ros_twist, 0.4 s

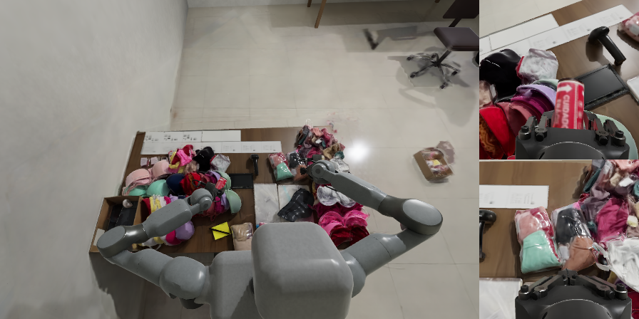R 534 -320 223, 42 0 -91, 0 -100 0, 0. L 463 173 204, 55 -19 -81, -44 -89 -9, 47. Camera 40 55 1326, 47 -1 -88, -4 -100 -1

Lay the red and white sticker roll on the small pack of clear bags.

right_twist: {linear: {x: 0.000, y: 0.000, z: 0.000}, angular: {x: 0.00, y: 0.00, z: 0.00}}
right_gripper: {position: 0.000}
left_twist: {linear: {x: -0.017, y: -0.287, z: -0.021}, angular: {x: 0.09, y: -0.03, z: -0.31}}
left_gripper: {position: 0.027}
